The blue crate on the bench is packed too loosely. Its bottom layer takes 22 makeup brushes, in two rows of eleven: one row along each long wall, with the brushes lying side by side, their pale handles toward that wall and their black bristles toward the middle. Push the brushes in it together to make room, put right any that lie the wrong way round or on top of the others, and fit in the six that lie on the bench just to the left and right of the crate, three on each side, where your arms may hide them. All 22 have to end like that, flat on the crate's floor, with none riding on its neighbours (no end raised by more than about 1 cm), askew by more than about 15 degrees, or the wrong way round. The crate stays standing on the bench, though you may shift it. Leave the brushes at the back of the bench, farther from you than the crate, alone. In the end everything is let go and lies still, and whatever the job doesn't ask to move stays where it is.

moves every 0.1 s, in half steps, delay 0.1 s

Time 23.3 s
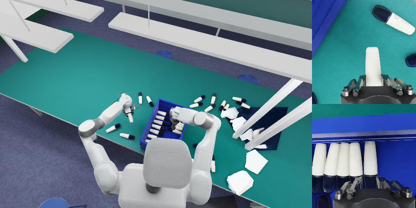C556 R551844414503600509465509407032e581701356 L451831435504600508405506470033e402739354

R482488505 L499480502
R487490505 L500482500
R489490504 L500484500e497474503
R492490503 L499486502e498470504
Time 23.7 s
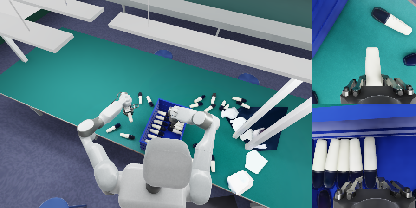C556 R548843414503600509465509407031e579700356 L451828435503600508405506470033e402737354

R490492502 L497486501
R490492502 L500488500
R490492502 L500488500
R492494503 L500492500
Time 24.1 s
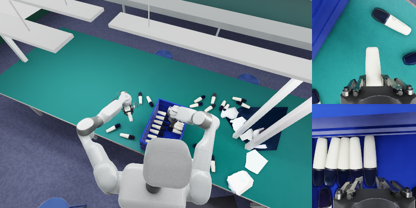C556 R547842415503600509465509407031e579700356 L451825435503600508405506470033e401733354

R495496502 Le499488502
R497498501 Le499490502
hold
hold
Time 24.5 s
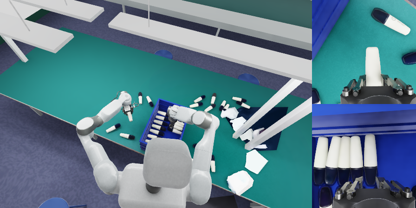C556 R547841415503600509465509407031e578699356 L451825435503600508405506470033e401732355

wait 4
R470500489500500509492
R442502477500498515492
R450502476501498513494
R449504477501498513490
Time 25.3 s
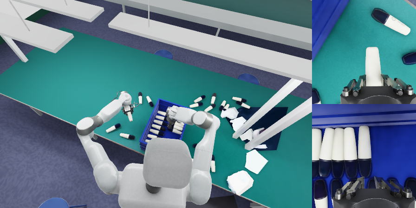C556 R540841413497600509465508407024e579699356 L451825435503600508405506470033e401732355

R440504473501500518492
R448504475500500515494
R449506471500498515492
R438506473501498518493
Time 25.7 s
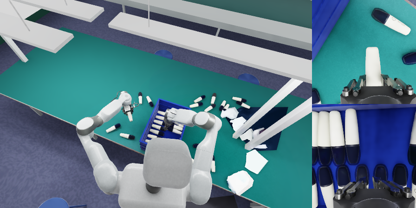C556 R530841409488599510465505407016e582700355 L451825435503600508405506470033e401732355

R447506472498500514495
R449512473498500514500
R440516473501498518500
R453518473501498513500
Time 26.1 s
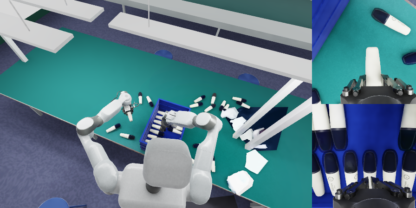C556 R517842405475596511465502406008e584703356 L451825435503600508405506470033e401732355

R470540478
R478562486e497560512
R482558486e500558509
R490550489
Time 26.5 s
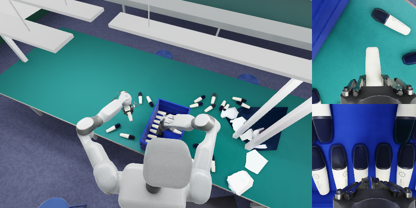C556 R511850402472595511466501406008e583710357 L451825435503600508405506470033e401732355

R500548500
R500534491487494505500
R498518479475488511500
R499506487473488512500e497538503
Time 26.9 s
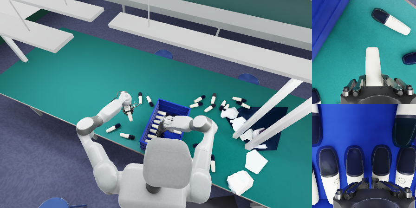C556 R509856400468595504469493405008e582718358 L451825435503600508405506470033e401732355

R501508487473488512500e492548503
R496508485473490512500
R497510488475490511500
R492510479489494506500
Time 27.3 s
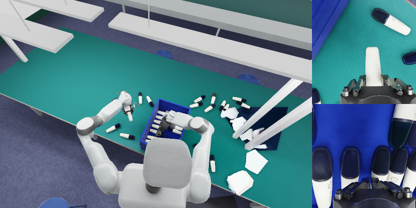C556 R508856397460590482479471407008e580725359 L451825435503600508405506470033e401732355

R491512472e516514494
R486504457e527506492
R485500460
R498502484510506493500
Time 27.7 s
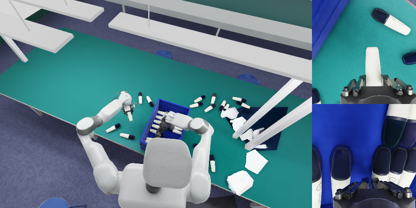C556 R506857392459589479481469407007e581727358 L451825435503600508405506470033e401732355

R508502512522512486500
R508496521526514485500
R508494521526514485500
R509496519526514485500
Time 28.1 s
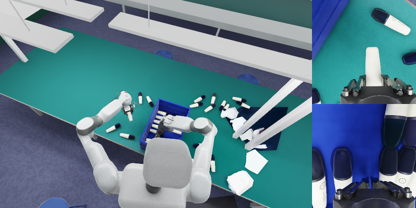C556 R508858395467594497470486406007e585724357 L451825435503600508405506470033e401732355

R509496519528514486500
R510498517527514488500
R508500517527514488500
R508502517527514488500e489502504
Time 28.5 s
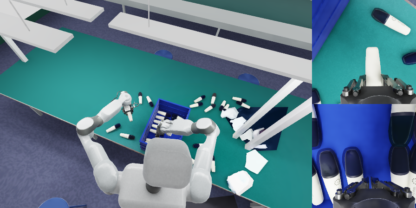C556 R510857402478595520459510409007e588723356 L451825435503600508405506470033e401732355

R506504511525512489500e480502506
R509504515523508488500
R507502518521508487500
R509506519510504493500
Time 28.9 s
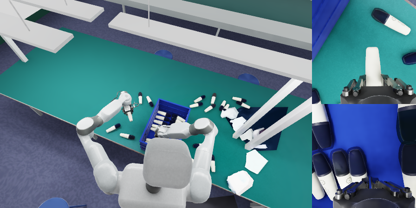C556 R513856407489591540452530417007e585724357 L451825435503600508405506470033e401732355

R505506524
R515502540
R519500541
R519500541e488488503
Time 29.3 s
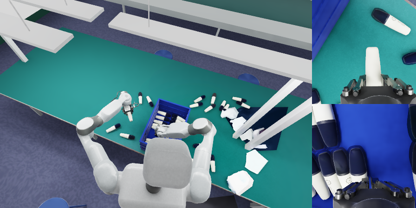C556 R514857412490591541452532418007e584724358 L451825435503600508405506470033e401732355

R518500543e485490504
R520498544
R518498543
R510482522
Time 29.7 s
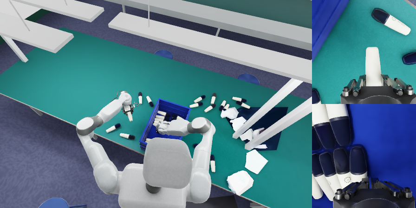C556 R517857419490591541452532418007e582723358 L451825435503600508405506470033e401732355

R503464503
R505430493489498504500
R510406493474498508500
R518386510474498510500
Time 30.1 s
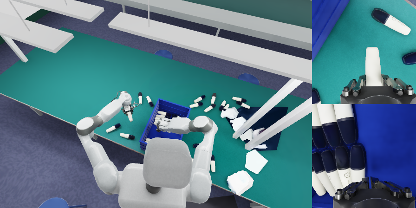C556 R517849417489593534453525415007e584716357 L451825435503600508405506470033e401732355

R518384514475498513500e501402483
R516428514486500507500e491436490
R517470521
R504502500
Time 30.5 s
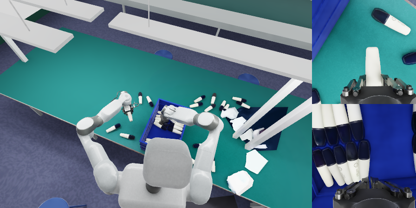C556 R519832419482596520453510412007e585702355 L451825435503600508405506470033e401732355

R503506497
R503504497
hold
hold
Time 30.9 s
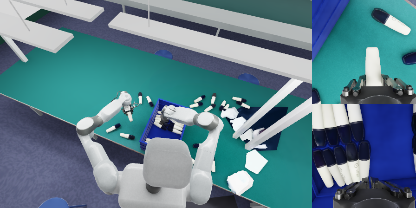C556 R520832419482596520453510412007e586701354 L451825435503600508405506470033e401732355

hold
R518480484 L525476489503502499490
R537458470 L549450478506504501490
R555438465 L568430469508518501490
R560432463e529414454 L575426463506532501490
R559434460500500500500e517408451 L570436461505536502490e502452505
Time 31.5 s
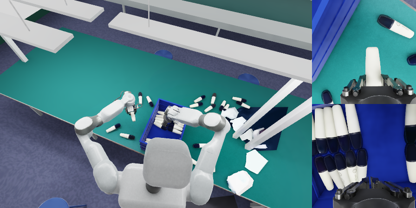C556 R526825412482596519453509412007e592694349 L461815431504599512403506478033e400728354

R563434462 L566444464505534502490e506450507
R556438463499500497510 L557456466503530503490
R550444465497502497510e513436451 L550466470504526502490
R534458478498500499507e494444464 L533478480504518502490
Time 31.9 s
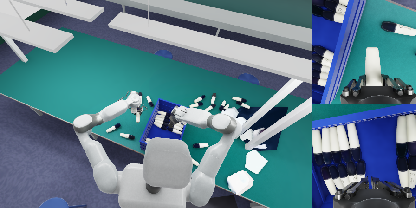C556 R537814404483597517453508412012e597680340 L473804424505599514400505500033e401720355

R538460478499500497507 L538480478504518502490e509466504
R545458467497500497505 L547476473504522500490e513460506
R531468479e491458470 L536482479504516502490
R530472482497502497505e479456473 L535490476504518502490
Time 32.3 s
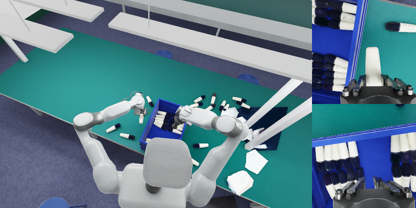C556 R545806398484598515453506412020e597671333 L481800419507599515401505513033e403715356

R539472471494500493505 L548490471506524501490
R545470467495500496508 L563490462508530497490
R548474464495502496505 L563492460511532496490e509486504
R548482460493502495507e486462468 L562502459512534497490e507488503
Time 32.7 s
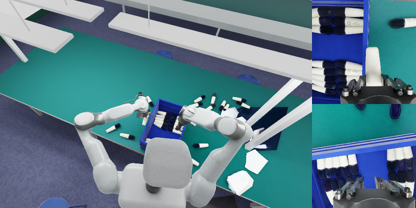C556 R552802392487599511453504412027e596664327 L491798414511598519405504530033e404714357

R546488461493500495505e475462472 L560508459513536499490
R550496461494500493508 L557520455512536499490
R548504460494502493505 L556526452510536498490
R543514458493502495507 L546538455507536499490e512498507
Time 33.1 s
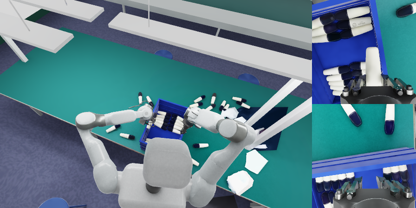C556 R562801384491599507453502412035e595659322 L503800407518595525415502553033e406715358

R539522456493500495505e495492491 L540548459504534500490e516490509
R535528456495500498508e495494498 L523560468503534503490
R536532457495502496505 L517564472501536503490
R533538460495502496507 L511568474499538502490e510508507
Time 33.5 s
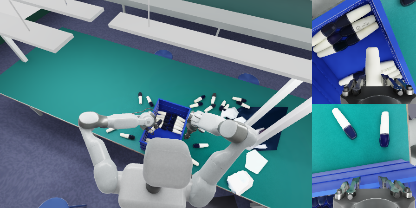C556 R569805376494600503452500412043e595659321 L511810399524594524432499573033e408716359

R527542459495500498505 L510566482499536502490e518492510
R522548460495500498508 L504562495499536502490
R520550461496500498506 L504560500499536502490
R516550459496500500508 L502558505497536501490e537478516
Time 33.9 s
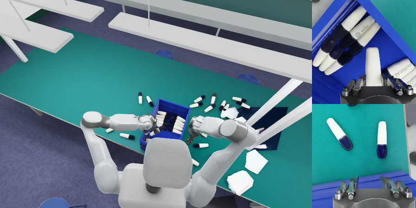C556 R575814369496600500452499412051e597661323 L514822396530594516455499589033e411717361

R516552459496502500505 L507552505497536501490e552462521
R514552463 L496546518500536504490
R513552460496500498500e534538513 L497544516500536504490
R515552461e536542512 L497542516499534506490
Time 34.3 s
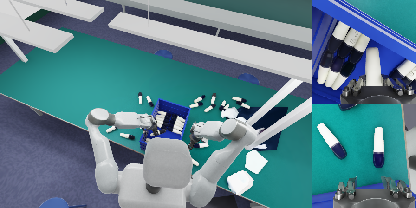C556 R578824362498600498452497412057e600666326 L516832396532594505482501598033e420713365

R511552461496502500500 L498538514499534508490e566482518
R512552462 L496534509501534512490e569480517
R517552462 L489528510506534516490
R517548462e539542502 L488522501505530518490
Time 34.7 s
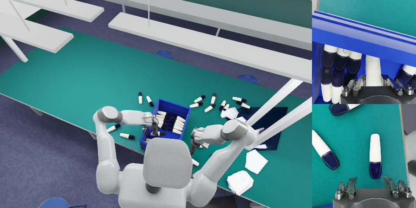C556 R582833355498600497451496413057e606674328 L516839396527596497508501600033e432710368

R514540467e541540496 L490514498504524515490
R507532475 L492510499505520513490
R501518487 L495506502503510508490e505510502
R503516488 L496504498501508507490e499514502
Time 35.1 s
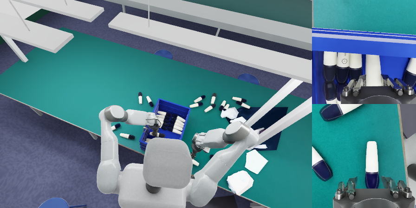C556 R584841350498600496451496413057e611680329 L514842395516599496524500597033e440709369

R505516489e523520493 L497504497502508505490
R506516487e526522490 L500504496502508505490
R500512491 L497504497502508505490
R501510494 L496504498502506505490
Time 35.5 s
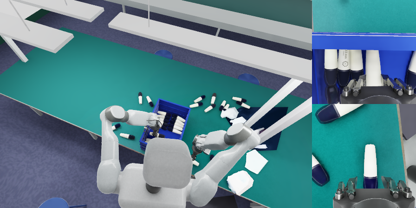C556 R586844347498600496451496413057e614683328 L514843394512599496530500595033e441710370

R500508496 L498502499502506505490e499510502
R502508495 L496502498502506505490e497512501
R502510495e517516490 L502502496501504503490
R502510495e520516489 L499502497501504503490
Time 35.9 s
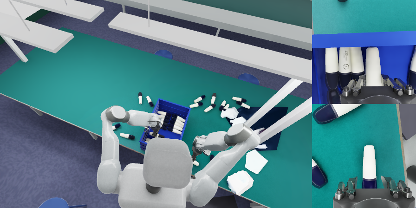C556 R586845346498600496451496413057e615684328 L513844394508600497534500594033e442711370

R498504499
hold
hold
hold
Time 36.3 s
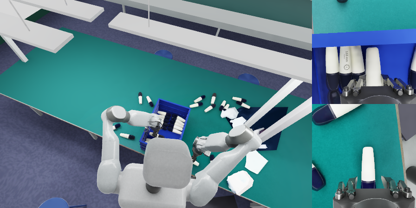C556 R586846345498600496451495413057e618687327 L513844394507600497535500594033e442711370

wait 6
R501522498 L489520506
R502542495498502499500 L475540511
R502554490 L476554509
R501554494 L485556509501498503490
R501544494e504540515 L498548505e499550502
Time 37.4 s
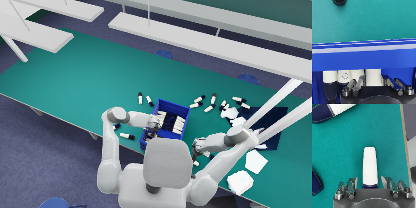C556 R587853346498600496451496413057e618692330 L509851395507600497536500593033e442715370

R499532493e505532509 L501540503e493548501
R500518496499502502463 L502520501499498497514
R501508498499502502463 L501506503498498499511
R501502498500500500473 L503498503500498500509
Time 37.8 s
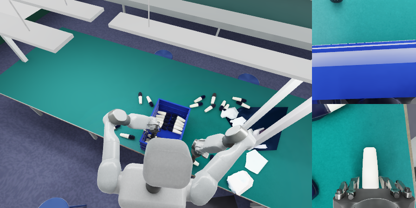C556 R587858345498600496450495413041e618697332 L509858395506600497536500593038e442722371

R499502497500500500487 L502498501
R497486497500500500487 L503482499e481498498
R498472495500500500487 L503464499e477488497
R501436498 L508432497
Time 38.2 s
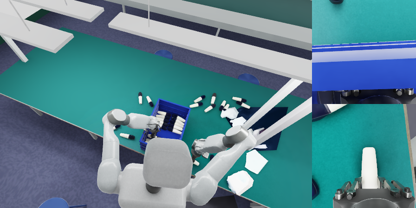C556 R587857345498600496450495413033e619695330 L509856395506600498535500594043e441721370

R500410500 L515408496
R499392508 L521396496
R499386506 L518398493
R501388507 L516398494
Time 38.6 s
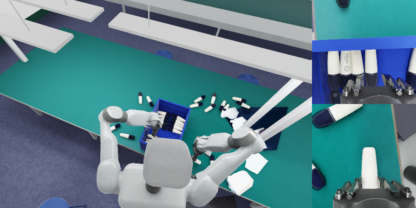C556 R587840344498600495450494414033e619682322 L512838394506600497535500594043e437711369

R503392508 L518398495
R503434508 L512438499
R503476508 L504480500
L497502497
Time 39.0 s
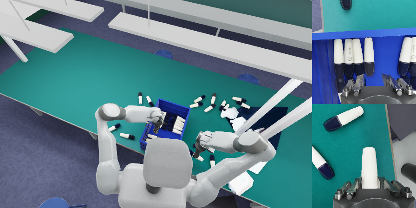C556 R587824345498600496450495414033e617670311 L515822394506600498535500594043e436701367

L497502497
L497502497
hold
hold
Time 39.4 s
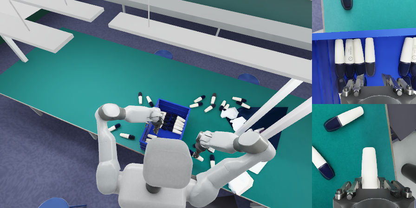C556 R587824345498600496450496414033e617669311 L514823394506600498535500594043e435700367

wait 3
R492472523497496503490 L482478501
R486442546494492504490 L462456501499500497500
R482422580498486504490 L449438506
R477418588500484504490 L442436503e454440466
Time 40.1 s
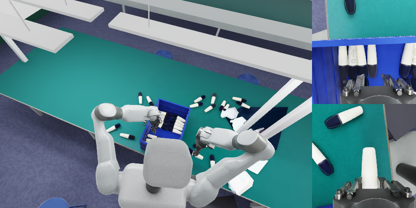C556 R584817349495599491453490412033e613666311 L509817393507600497535501594043e431697365

R469428585501486503490 L442436503501500498505e458436462
R466440577503486503490 L438436508501500498505
R460456566503488503490 L441448509500500500505
R461468559503490503490e457488529 L447460512
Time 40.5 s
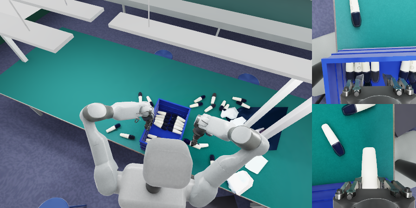C556 R578804363493599490462488408033e606661314 L497805394508600497534500594047e421687358

R454476554503492503490e455490533 L449484511
R453480552502492501490 L448500514
R446488548501492503490 L450516509500498500500
R441494549502494501490 L453520508
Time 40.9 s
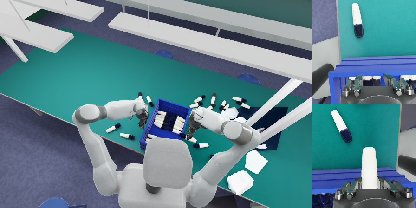C556 R569799373491599491467488406033e598660320 L487803397508600497534500594049e414685354

R441500544 L456528507500498500505
R439502543501496498490 L458534506500496500505
R440502546 L461538505
R440500548501496498490 L463538504
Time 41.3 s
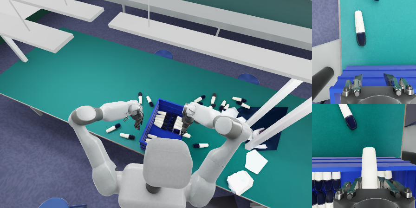C556 R558799381492599491469489405033e591662328 L478809398508600497532500595052e409687352

R443502549 L464538502
R443506549502498501490 L463540504500498500500
R449520547 L463540504502496501500
R452532544501496498490 L463542504
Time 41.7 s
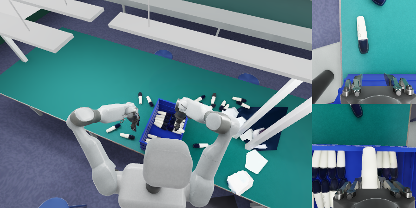C556 R547800391493599492470490405033e583665335 L470817398508600497531500595053e406691352

R463548540501496498490 L466542503499498502505
R469556536502496501490 L467542501499498502505
R486564527502494501490e503556538 L465542504
R495568522502494501490e511558535 L464542502500498500500
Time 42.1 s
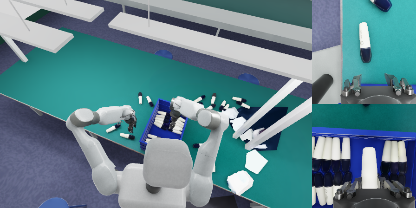C556 R541809398494600493473491404033e577673344 L464825398507600497530501595057e404695352

R501572513500496500490 L466542503500496500500
R507572510 L465542504
R510572507502500496490 L465542504502498501500
R513572506502502496490 L463542504
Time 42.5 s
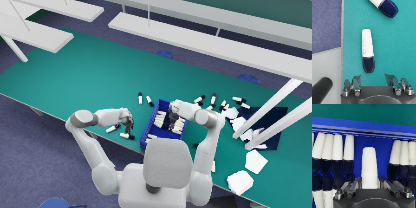C556 R542822401495600494475493403033e578683350 L457834398507600497528501596057e402700352

R510566502502506496490e513552521 L468538503500496500500
R509558504502508496490e515548515 L471532502
R505546502503506499490 L476526505
R503526503 L487514505
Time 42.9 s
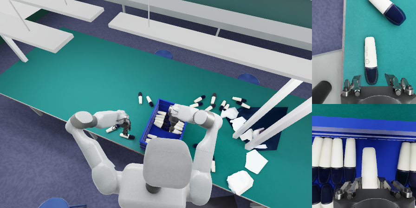C556 R544835402498600496472495404033e579692353 L451841398507600497527501596057e400703352

R501518503501504498490 L489510504
R502520505503506497490 L489510504
R502522505503504499490 L488514503
R501518503502504501490 L489510504
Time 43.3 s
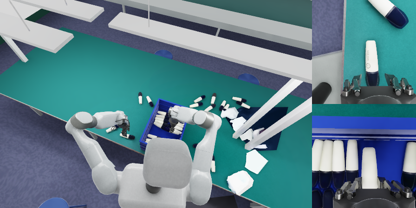C556 R546839403500600497469498405033e579695354 L449843398507600497526501596057e400705352

R500514504 L491508505
R500510504503504499490 L493506506
R500510504 L494506504
R499510502 L494506504
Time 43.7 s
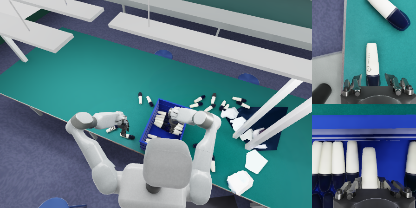C556 R546842403500600499467499406033e579697355 L447845398507600497526501596057e399706352

R499510502502502501490 L494506504
R500508504 L494504504503498499500
L498502505
hold
